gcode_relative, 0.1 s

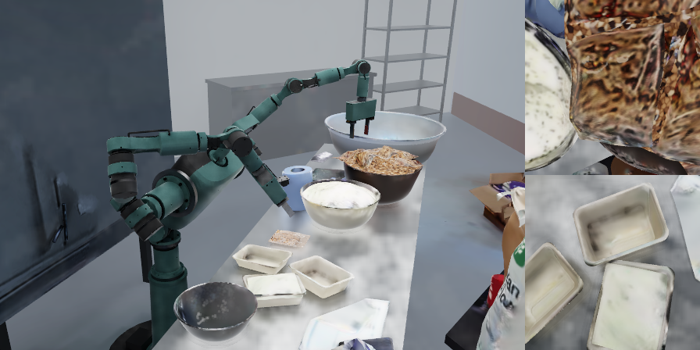R 635 -227 303, 37 43 -82, 67 -74 -8, 86. L 685 579 321, -1 0 -100, 47 88 -1, 86. Base. Camera 1080 -1467 876, -36 87 -34, 92 38 0

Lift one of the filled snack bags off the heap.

T2 G91 G1 X4.9 Y-2.6 Z-10.0 A0.0 B-0.3 C0.1 S86.0
M100 (base) 0.0 0.0 0.1
